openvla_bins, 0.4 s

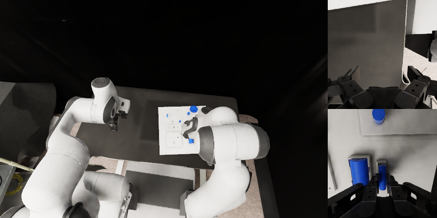R 234 209 1184, -1 61 79, 100 -2 3, 13. L -247 73 938, -1 54 84, -9 84 -54, 85. Camera 1156, 2 -53 -85

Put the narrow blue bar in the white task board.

128 129 128 135 128 129 0 128 128 128 128 128 128 255
